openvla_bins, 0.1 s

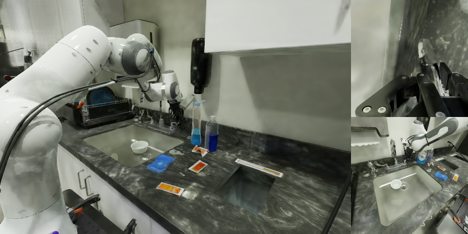R 30 42 1131, 20 85 49, -49 52 -70, 25. Camera 404, 0 -96 -27

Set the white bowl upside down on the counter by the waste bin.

125 119 123 128 128 129 69
